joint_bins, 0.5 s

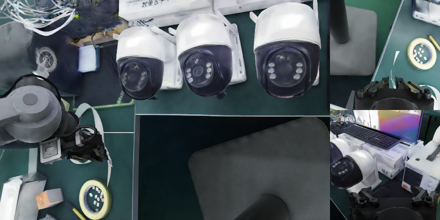R joints 83 -74 -87 116 3 -29 -78, 292 -448 190, 74 31 -60, 38 -92 -1, 89. L joints -49 -72 121 -105 -7 -20 54, 300 216 101, -30 30 -91, -1 95 31, 16. Camera 209 -290 693, 22 44 -87, -27 -83 -49

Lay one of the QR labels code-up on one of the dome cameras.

128 128 128 128 128 128 128 255 132 129 124 131 125 129 134 43
